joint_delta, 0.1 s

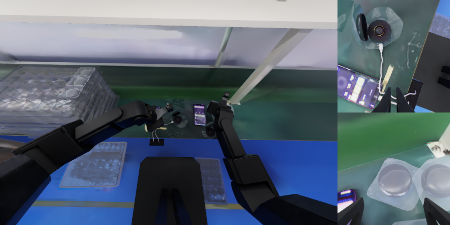R joints -3 12 11 -95 -8 -31 49, 555 -284 59, 70 -26 -67, -34 -94 1, 71. L joints 25 -36 -56 118 42 -8 -72, 408 59 133, 17 -43 -89, -94 -34 -1, 6. Torso joints 40. Base. Camera 218 26 569, 49 0 -87, 1 -100 1

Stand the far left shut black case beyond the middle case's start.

R497499500508499502496502 L500500497500501502502501 B500500500
